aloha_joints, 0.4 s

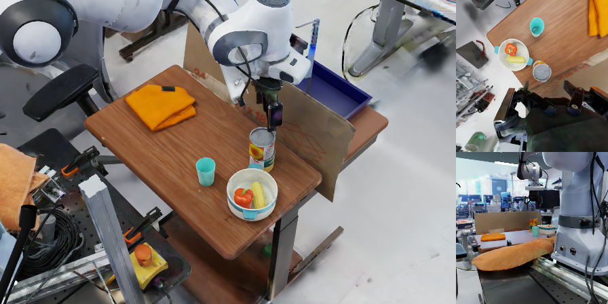R joints 3 35 -20 -93 13 127 6, 673 -164 187, 2 -1 -100, 46 89 0, 88. Camera 17 -771 1175, 41 46 -78, 75 -66 0
[0.049, 0.607, -0.342, -1.627, 0.225, 2.220, 0.104, 1.00]

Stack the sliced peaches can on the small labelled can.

[0.048, 0.613, -0.341, -1.617, 0.225, 2.195, 0.104, 1.00]
